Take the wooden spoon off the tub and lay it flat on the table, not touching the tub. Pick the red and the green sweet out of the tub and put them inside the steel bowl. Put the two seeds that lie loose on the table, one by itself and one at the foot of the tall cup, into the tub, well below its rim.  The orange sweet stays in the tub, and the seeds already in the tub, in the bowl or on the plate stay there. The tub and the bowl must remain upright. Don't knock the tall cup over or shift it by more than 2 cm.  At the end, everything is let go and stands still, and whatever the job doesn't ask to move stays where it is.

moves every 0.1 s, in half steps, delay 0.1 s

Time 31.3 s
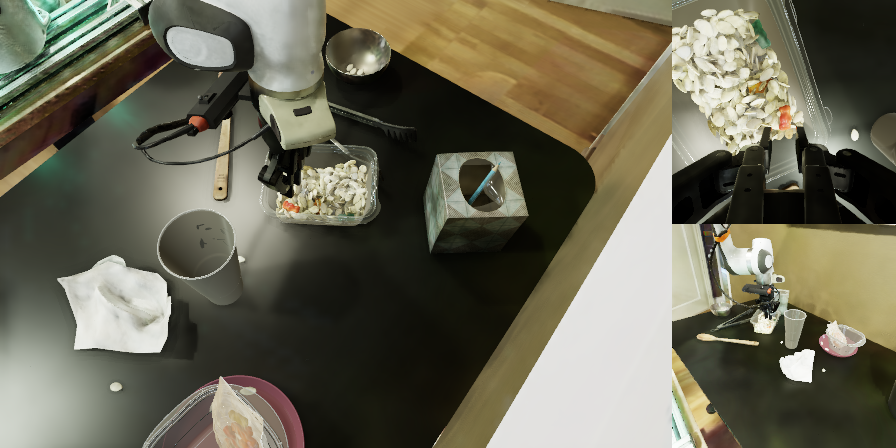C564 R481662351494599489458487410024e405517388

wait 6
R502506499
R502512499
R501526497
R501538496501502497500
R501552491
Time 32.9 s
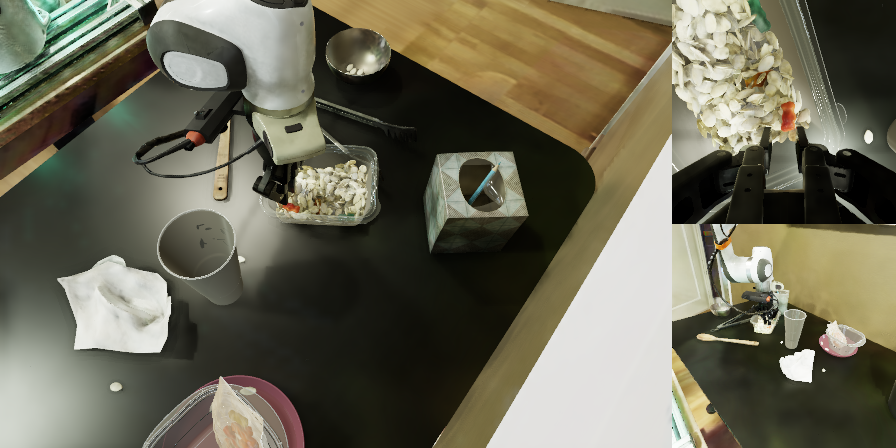C564 R478670352494599491458489410024e407520387

R516530484
R516524484
R516520484
R516520486
R516520486
R514520487
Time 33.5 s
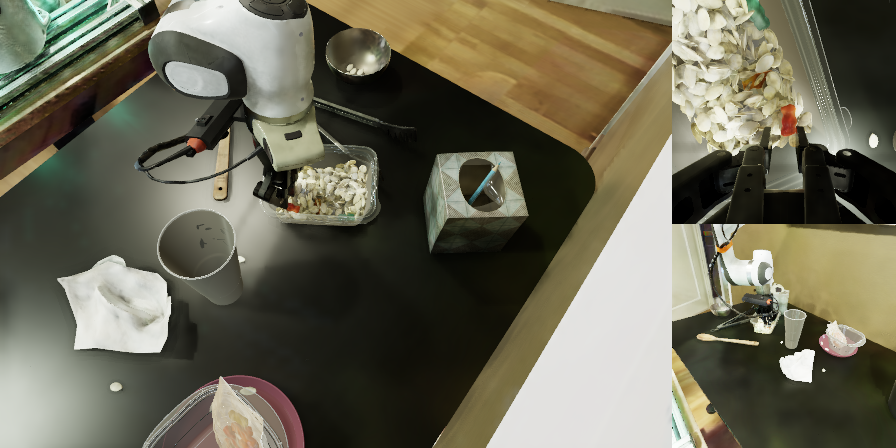C564 R478672351494599491458489410024e408522386

R513518489
R510514492
R508508497497502499476
R504500499498500501476
R500496500498500501479
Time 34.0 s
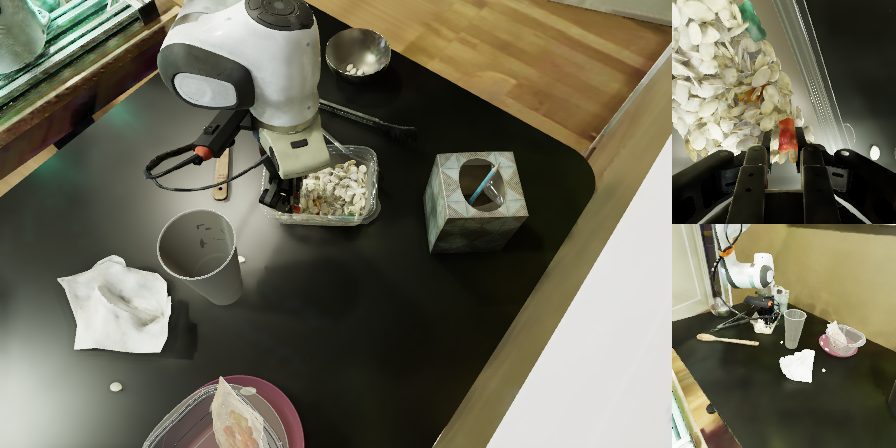C564 R480675350495599489458488410018e410524385

R496496499500500500486
R494498500500500500486
R494498502500500500486
R494498502
R494498502
R494498502
R494498502
R494498502
R494498502
R494498502
R494498502
R494498502
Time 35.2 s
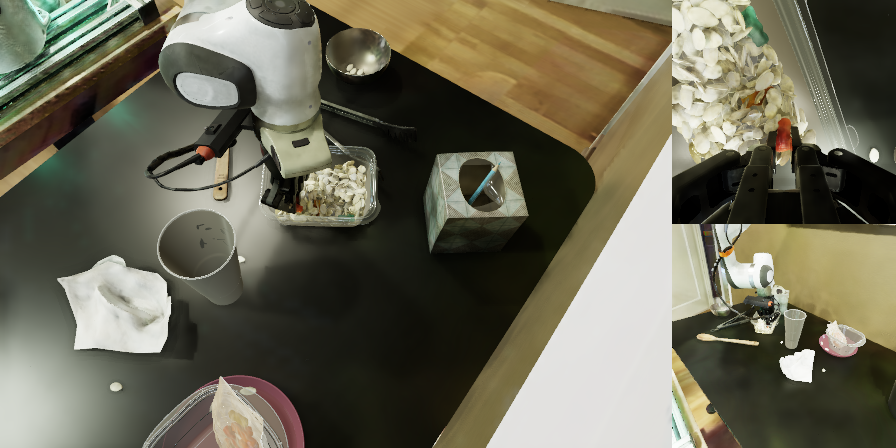C564 R481675349495599489458488410015e410525385

R494498502
R496496501
hold
hold
hold
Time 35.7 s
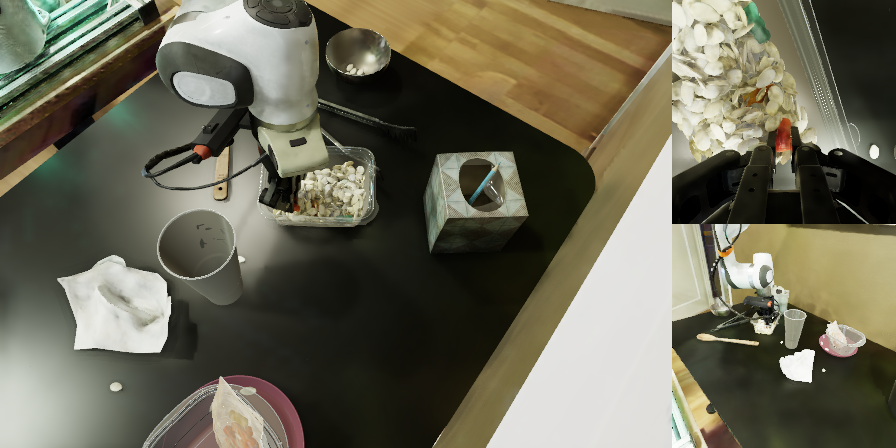C564 R479675350495599489458488410015e410524385

R504498499
R504498499
R504498499
R504498499
R504498499
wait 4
R503498501
R503496501
R505484502
R506472506
R508448512
R509428520
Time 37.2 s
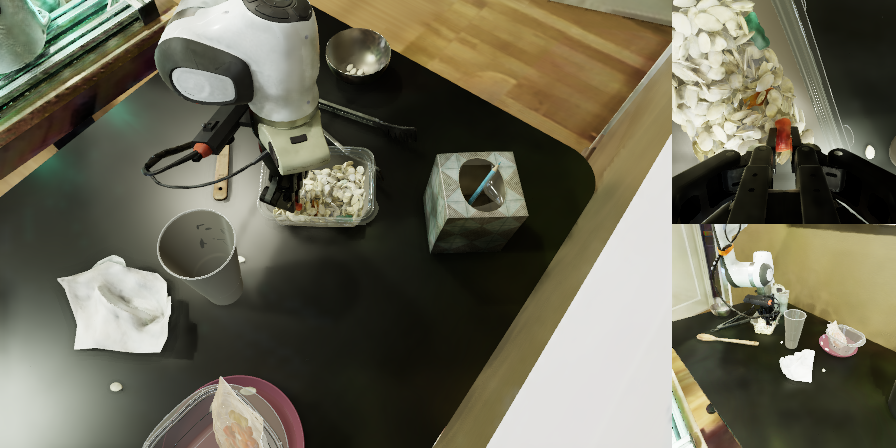C564 R481672349496599488458487410015e409523386

R515414543503506503490
R518408564505510502490
R526420599506518500490
R532436627508524499490
R538462658510530499490
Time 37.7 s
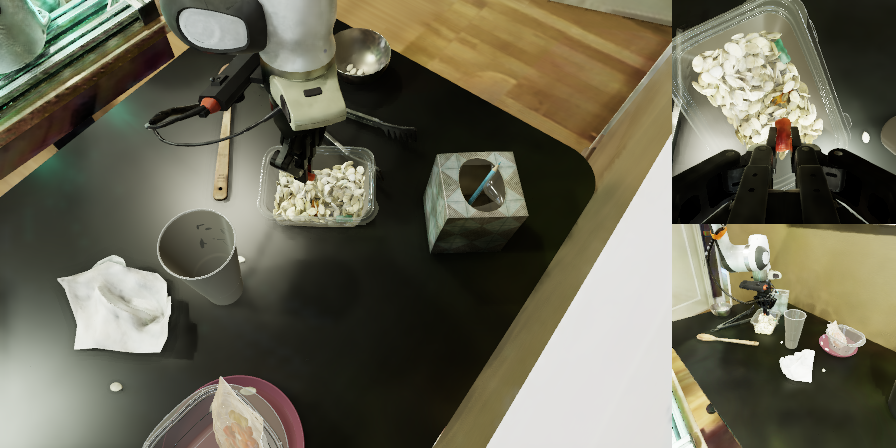C564 R487658356497599488453488412015e405516391

R546482679510536499490
R548494687510540499490
R551498688510542499490
R556498684512542498490
R560498678512542498490
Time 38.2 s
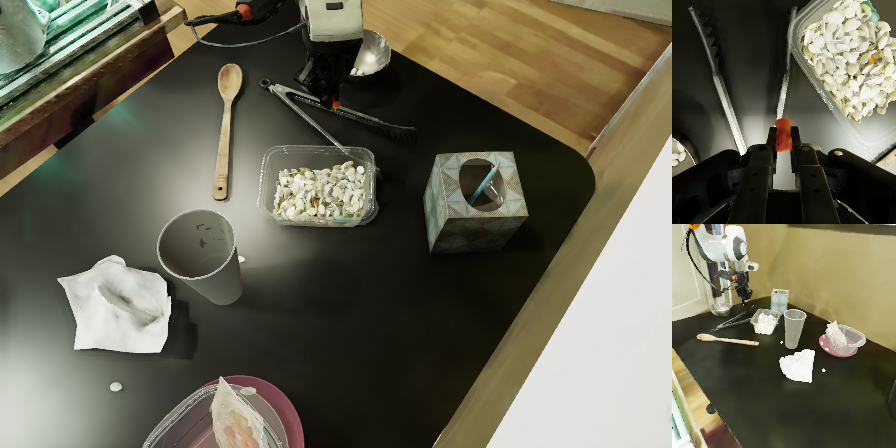C564 R497654389498600492435493424015e408513403

R563504669510542499490
R566514663510540499490
R558540641511534500490
R552560619511530502490
R539588582510522503490
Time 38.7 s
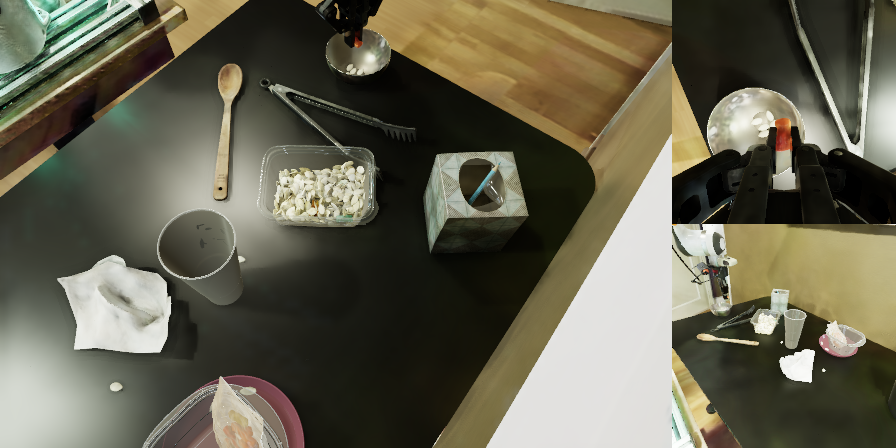C564 R507652420502600496419499441015e412516413

R531608553508516504490
R525614529505510502490
R524614513504508501490
R522596507
R521578505
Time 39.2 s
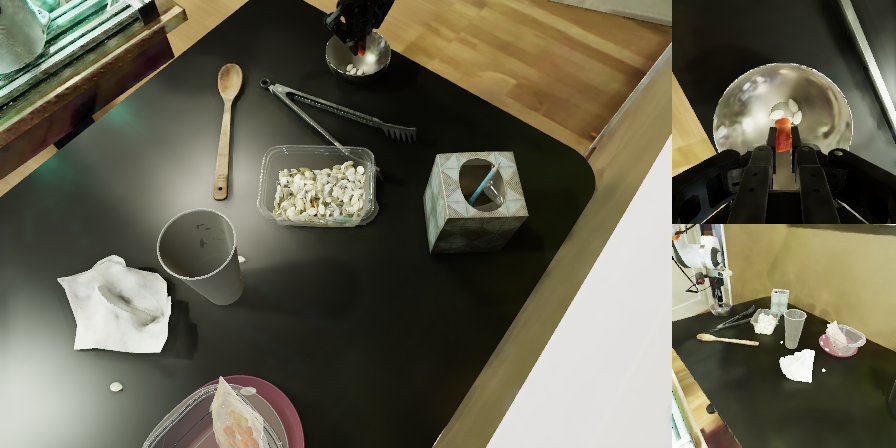C564 R509668428500600499415499448015e420525415

R519554506
R520538508
R518526509
R515520507
R513518506
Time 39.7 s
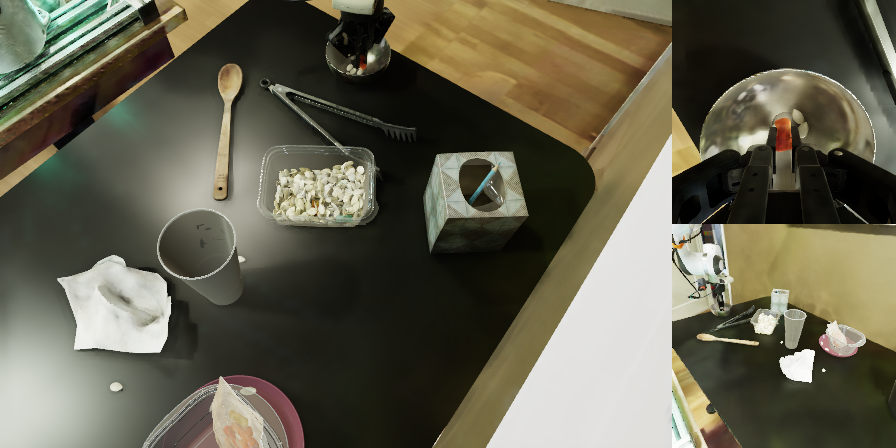C564 R510675428500600500414500448015e424531415

R511520507
R510520505500500500514
R510520505500500500511
R508518506500500500511
R506514506
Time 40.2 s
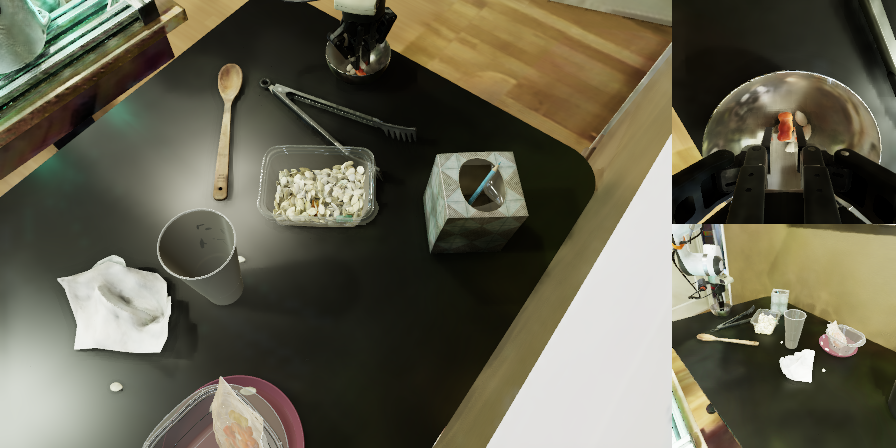C564 R511676428500600499414500448024e424531416

R504508505
hold
hold
R500494500
R497496499
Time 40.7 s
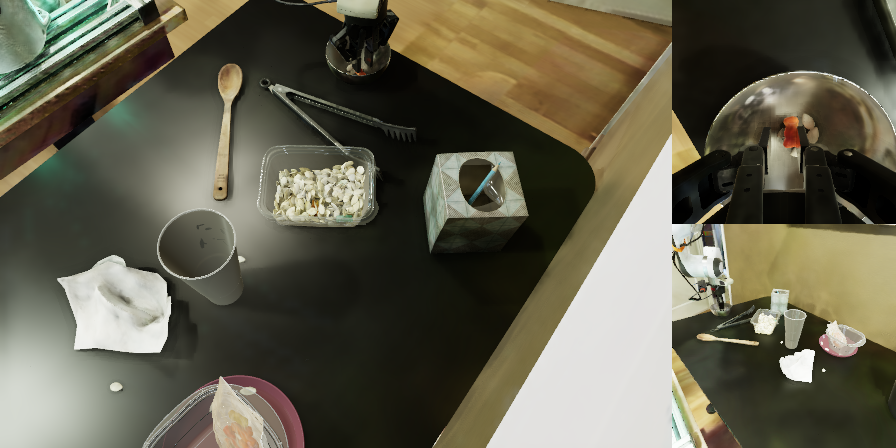C564 R512677429500600500414500449026e425533417

R496496499
R496496499
R496496499
R496496499
R496496499
R496496499
R496496499
R496496499
R496496499
R496496499
R496496499
R496498499
R496498499
R496498499
hold
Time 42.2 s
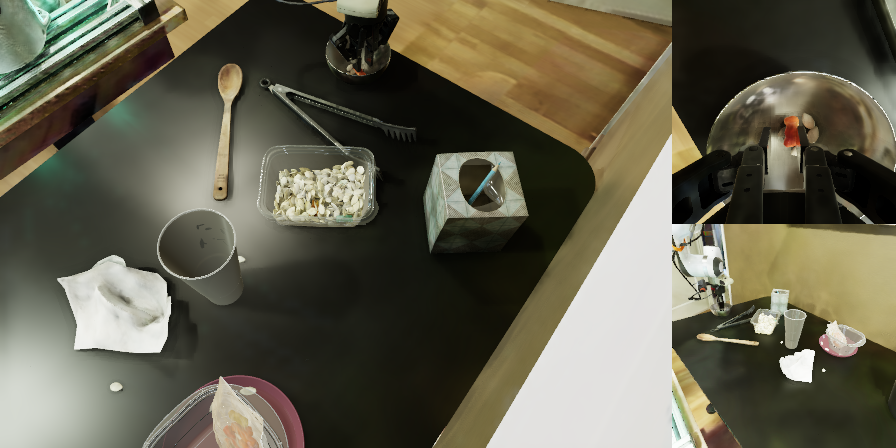C564 R512677429500600500414500448026e425533417

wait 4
R500498500
R500496500
R500482500
R500468500
R497440499
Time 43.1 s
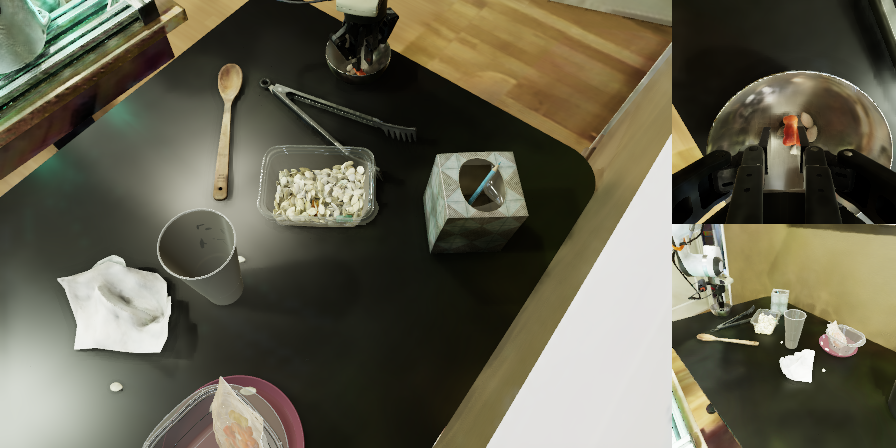C564 R512676429500600500414500448026e424532416

R496416499
R492400482501504502511
R486392467502506499511
R479408429502510499509
R473428399501514497500
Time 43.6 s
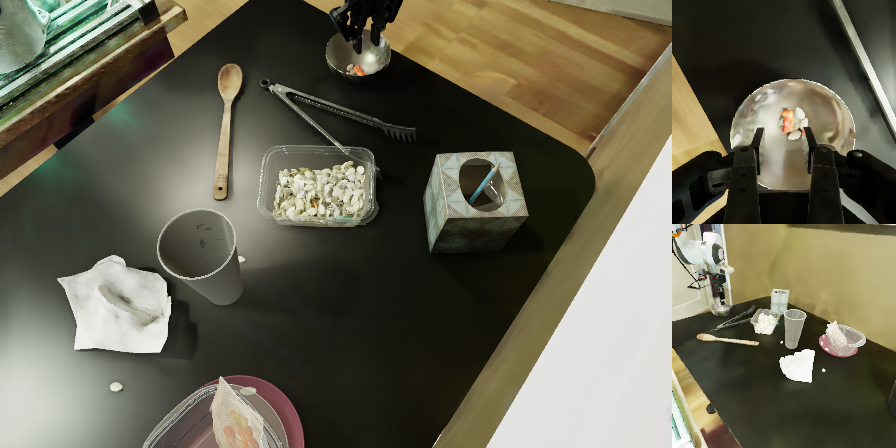C564 R512661425501600499413500450036e419523415

R467458363501520497500
R463480339501522496500
R466494323502526495500
R471500320501526491500
R477502319500526489500
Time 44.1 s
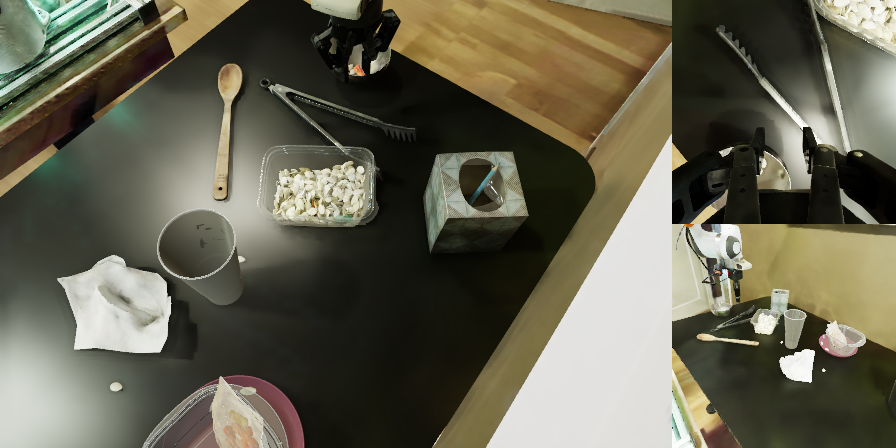C564 R506653396502600500407501463037e411516406

R480502321500526489500
R482504328500526489500
R488506333502526489500
R499518356502526489500
R508532377500526489500
